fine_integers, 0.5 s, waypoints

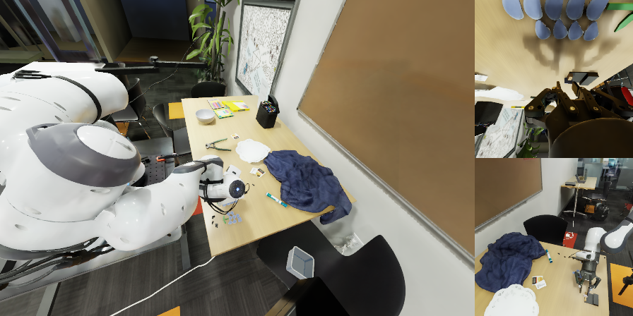R 406 -35 34, 2 67 -74, -100 2 -1, 36. Camera 250 -507 754, 33 61 -73, 92 -37 10
40616,-3476,3373,-17764,17977,6680,3596

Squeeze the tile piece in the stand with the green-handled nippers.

39583,-3746,6098,-17759,18065,6841,3603
